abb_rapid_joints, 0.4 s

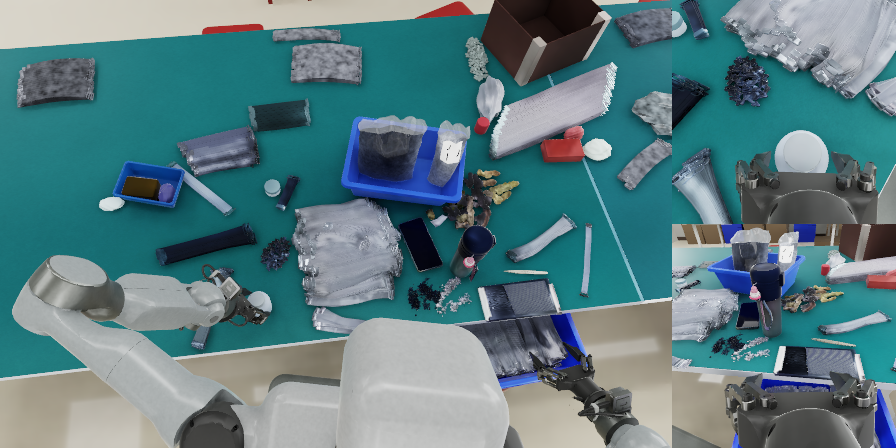R joints 83 -74 -85 115 4 -29 -79, 287 -460 181, 75 29 -59, 36 -93 -1, 89. L joints 128 32 -41 -112 -86 4 -9, 374 273 39, 36 -30 -88, -64 -76 0, 81. Camera -41 44 1384, 45 3 -89, 10 -100 2
T_ROB_R: MoveAbsJ [82.7,-74.4,-85.3,115.4,3.8,-28.9,-78.7], vmax, fine, tool0;
T_ROB_R: g_MoveTo 89.4;
T_ROB_L: MoveAbsJ [128.1,32.0,-41.3,-111.5,-85.6,4.3,-8.6], vmax, fine, tool0;
T_ROB_L: g_MoveTo 81.4;

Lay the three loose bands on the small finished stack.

T_ROB_L: MoveAbsJ [109.2,26.4,-30.4,-118.5,-83.5,11.2,-5.2], vmax, fine, tool0;
T_ROB_L: g_MoveTo 82.1;
